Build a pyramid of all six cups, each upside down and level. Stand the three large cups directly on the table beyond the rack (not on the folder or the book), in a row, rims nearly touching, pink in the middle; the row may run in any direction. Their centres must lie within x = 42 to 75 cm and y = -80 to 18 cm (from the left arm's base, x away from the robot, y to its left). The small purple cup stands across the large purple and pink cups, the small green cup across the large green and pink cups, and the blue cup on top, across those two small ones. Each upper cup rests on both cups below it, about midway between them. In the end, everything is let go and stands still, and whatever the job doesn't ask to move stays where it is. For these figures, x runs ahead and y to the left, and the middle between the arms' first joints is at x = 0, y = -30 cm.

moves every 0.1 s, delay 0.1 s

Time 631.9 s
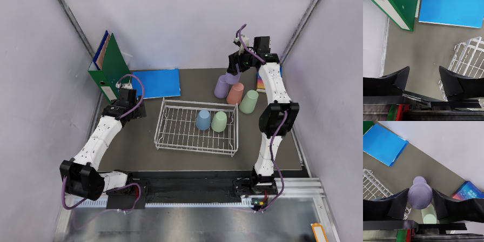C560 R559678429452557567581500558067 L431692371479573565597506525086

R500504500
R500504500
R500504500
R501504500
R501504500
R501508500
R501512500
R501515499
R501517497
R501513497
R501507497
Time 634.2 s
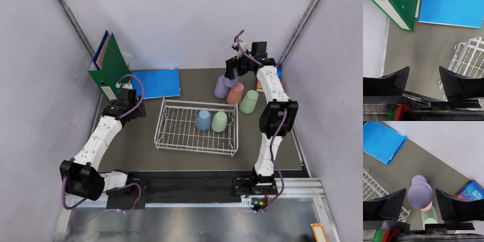C560 R559686429452558566581501558086 L431692371479573565597506525086

R509486487
R516479474
R522473463498499500500
R517477454496494499500
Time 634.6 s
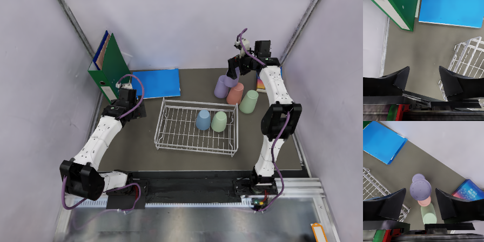C560 R562680425453557568582499558086 L431692371479573565597506525086

R507483450495489499500
R496494447492485499500
R493506459491487500500
R485515460490486501500
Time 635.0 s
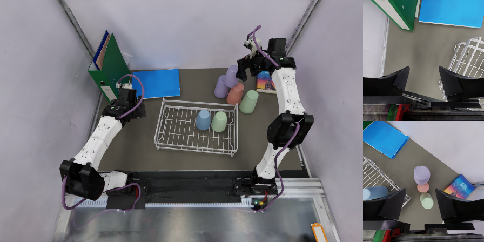C560 R567669413452557566579495562086 L431692371479573565597506525086

R480520458491485500500
R476521452491484500500
R479513462493487501500
R473511465495486501500
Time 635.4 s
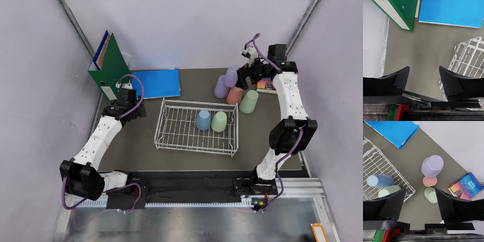C560 R565673401447563557572497569086 L431692371479573565597506525086

R468516466495485500500
R464525460493483500500
R470520469493486500500
R471519470494486500500
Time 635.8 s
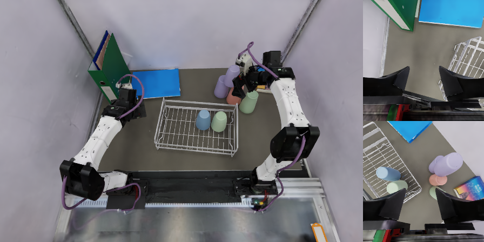C560 R558676392443565550564497577086 L431692371479573565597506525086

R470520471495486500500
R465527464493485499500
R470521472495487500500
R472518477496488500500
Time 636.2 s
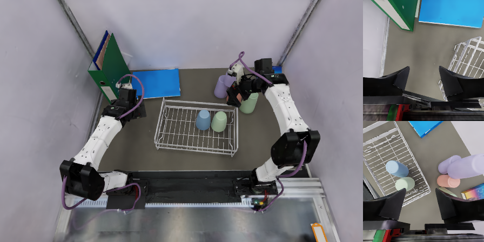C560 R551681383439568540554498584086 L431692371479573565597506525086

R476518481497490500500
R476520481496490499500
R477518483497491499500
R482514488497493499500
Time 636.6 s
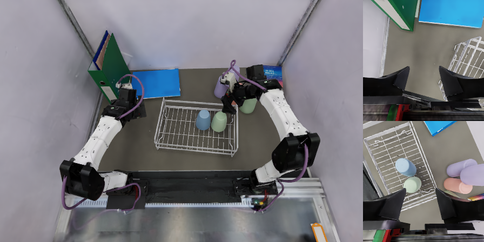C560 R544685376436570533546500589086 L431692371479573565597506525086

R486512490498496500500
R488511492498498500500
R489511492
R489510493
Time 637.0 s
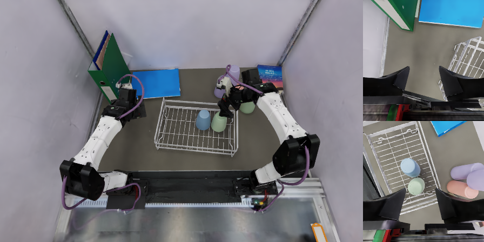C560 R541687373435570531542499591086 L431692371479573565597506525086

R490510494497500500500
R490511493496500500500
R491511494496501500500
R492509495495501501500
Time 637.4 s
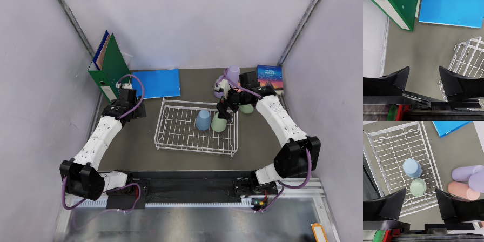C560 R539688371435570531540497591086 L431692371479573565597506525086

R494508497495501501500
R495507498495501501500
R495507498495501500500
R495507498495501500500
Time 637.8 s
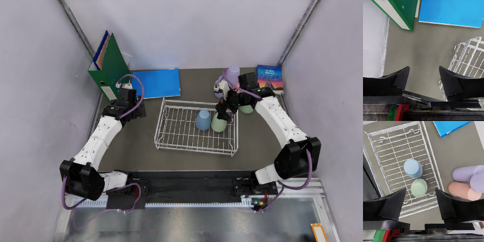C560 R539689371435570531541497591086 L431692371479573565597506525086

R495507498495501500500
R496507498496500501500
R497507499496500500500
R499506500497500500500
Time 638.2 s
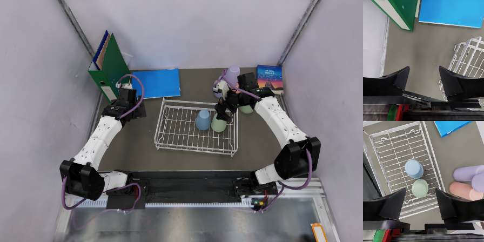C560 R538689370435570530541498591086 L431692371479573565597506525086

R499506500
R499504500
hold
hold
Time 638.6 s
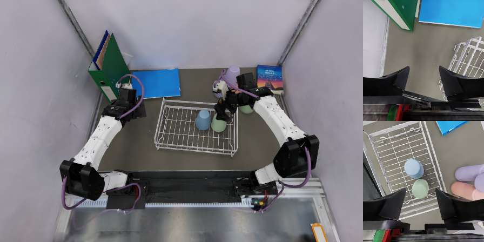C560 R538690370435571529542500591086 L431692371479573565597506525086

hold
R499507498
R498514498
R498523498
R498524500
R499519503
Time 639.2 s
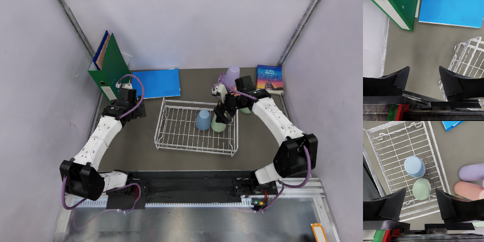C560 R538696369436572527541503591086 L431692371479573565597506525086

R499514505504500501500
R499511506504500501500
R499509505503500501500
R499507505503500501500
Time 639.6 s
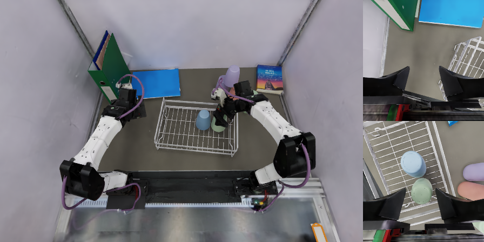C560 R538702368436572527541503591086 L431692371479573565597506525086

R499506504
R499507503
R499508503
R500509503
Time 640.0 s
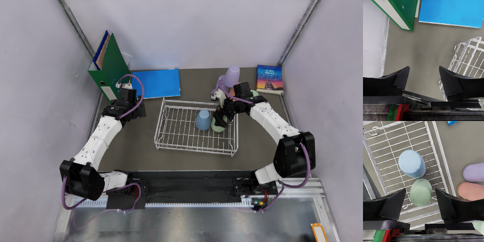C560 R537704369436571528541502591086 L431692371479573565597506525086

R500507502
R500504502
R500501502
R500500502
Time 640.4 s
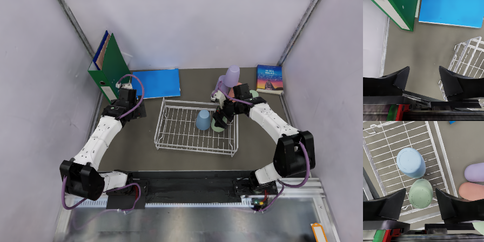C560 R537705369436571528541502591086 L431692371479573565597506525086

R500501502
hold
hold
hold
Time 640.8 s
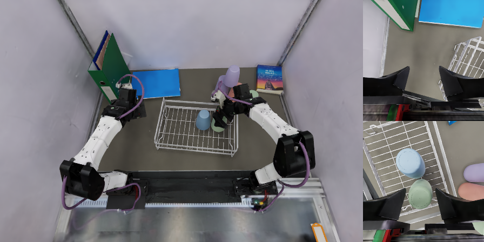C560 R537705369435571528541501591086 L431692371479573565597506525086

hold
hold
hold
R500500500500499500460
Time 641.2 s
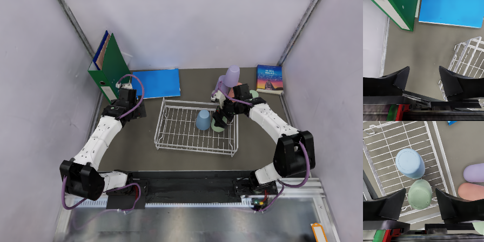C560 R537706369435571529541501591086 L431692371479573565597506525086

R500500500500499500460
R500500500500499500465
R500500500500500500475
R500500500500500500475
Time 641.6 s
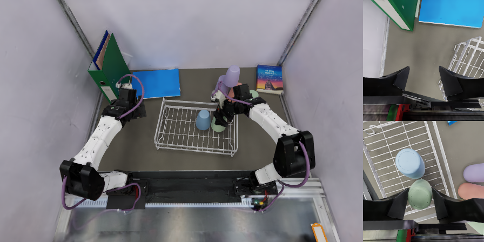C560 R537706369435571529541501591067 L431692371479573565597506525086

R500500500500500500475
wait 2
R500492500
R500485500
R500467500
R500449500
R501429503501505501490
